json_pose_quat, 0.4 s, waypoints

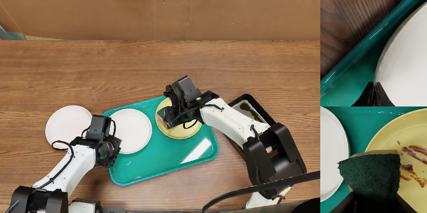R 336 7 86, 19 42 -89, 43 -85 -31, 36. L 225 202 38, 24 -13 -96, 88 -40 27, 3. Camera -22 30 915, 44 1 -90, 1 -100 -1
{"right": {"position": [0.336, 0.007, 0.086], "rotation": [0.192, -0.951, -0.199, -0.139], "gripper": 0.036}, "left": {"position": [0.225, 0.202, 0.038], "rotation": [0.120, 0.834, 0.534, 0.067], "gripper": 0.003}}

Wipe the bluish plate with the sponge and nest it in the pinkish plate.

{"right": {"position": [0.355, -0.111, 0.115], "rotation": [0.181, -0.966, -0.075, -0.171], "gripper": 0.031}, "left": {"position": [0.249, 0.296, 0.100], "rotation": [0.144, 0.837, 0.516, 0.108], "gripper": 0.000}}
